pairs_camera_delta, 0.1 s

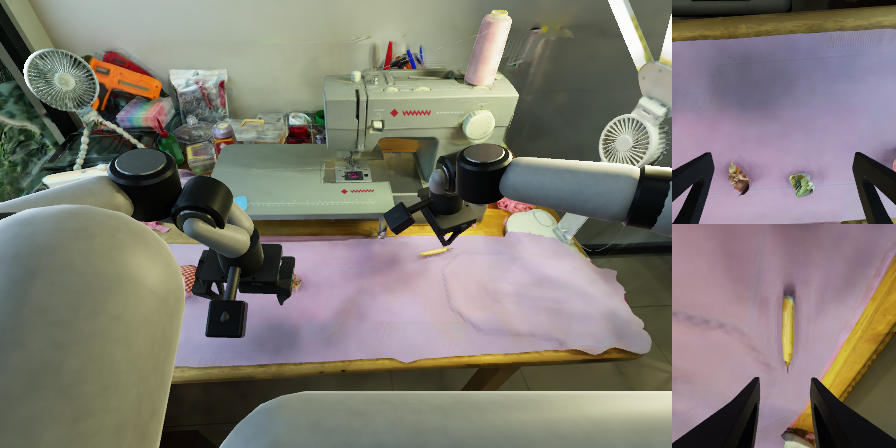R 208 22 647, 17 64 74, -26 -70 67, 32. L -131 114 517, -4 71 71, -100 -3 -2, 89. Base. Camera 545, 0 -70 -72

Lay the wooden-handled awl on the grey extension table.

R: position x=-2 y=+0 z=+1 rotation rx=-0.4 ry=-0.1 rz=-0.7 grip=-1 | base forward=+0 left=+0 turn_left=+0.0
